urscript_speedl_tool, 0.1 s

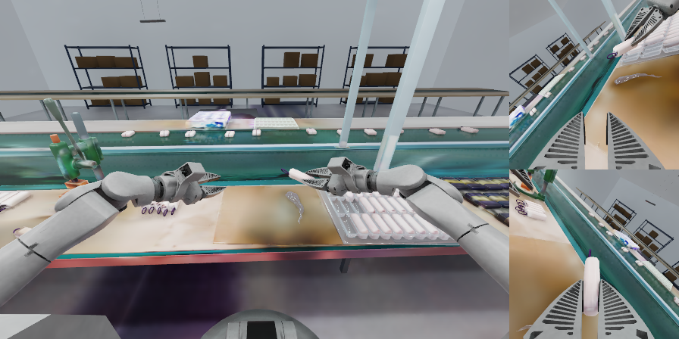R 203 392 691, -57 37 73, 51 -55 67, 27. L -127 380 630, 53 39 76, 51 57 -64, 38. Base. Camera 571, 0 46 89, 100 0 0

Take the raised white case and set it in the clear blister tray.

speedl(in_tool([-0.141, 0.159, -0.013, -0.46, -0.35, 0.77]), a=5) # right
rq_move(211) # right
speedl(in_tool([-0.161, -0.097, -0.050, 0.48, -0.37, -0.78]), a=5) # left
rq_move(179) # left
set_base([0.000, 0.000, 0.00])
